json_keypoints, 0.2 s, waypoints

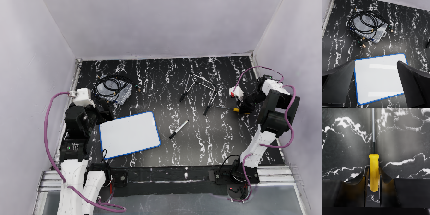R 345 -393 21, 13 47 -87, 97 -26 0, 18. L 239 294 249, 93 -2 -37, 5 -98 17, 88. Camera -176 30 968, 50 1 -87, -2 -100 -2
{"right": {"points": [329.6, -449.5, 125.8, 326.5, -387.7, 21.2, 363.4, -397.5, 21.3]}, "left": {"points": [127.2, 297.0, 293.6, 241.2, 241.2, 258.6, 236.2, 347.6, 239.8]}}

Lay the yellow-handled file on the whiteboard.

{"right": {"points": [330.4, -449.7, 135.7, 335.7, -389.2, 31.7, 355.0, -394.3, 31.7]}, "left": {"points": [127.2, 296.9, 293.5, 241.2, 241.2, 258.5, 236.2, 347.6, 239.9]}}
